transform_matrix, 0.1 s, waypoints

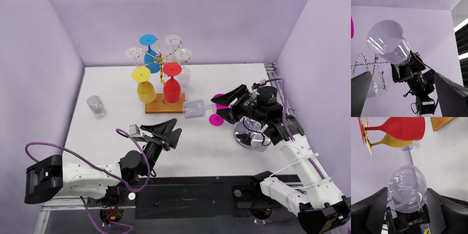R 247 -127 314, 69 60 -41, -25 -33 -91, 56. L 179 30 287, 87 -45 20, -12 20 97, 90. Camera -204 25 954, 53 0 -84, -2 -100 -2
right matrix: 0.676 -0.247 0.694 0.247 -0.732 -0.332 0.595 -0.127 0.084 -0.910 -0.405 0.314; gripper: 0.056
left matrix: 0.472 -0.117 0.874 0.179 0.873 0.198 -0.446 0.030 -0.121 0.973 0.195 0.287; gripper: 0.090

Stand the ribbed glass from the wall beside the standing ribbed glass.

right matrix: 0.719 -0.161 0.676 0.234 -0.692 -0.253 0.676 -0.110 0.062 -0.954 -0.293 0.336; gripper: 0.015
left matrix: 0.498 -0.108 0.860 0.172 0.852 0.246 -0.463 0.018 -0.162 0.963 0.214 0.295; gripper: 0.091
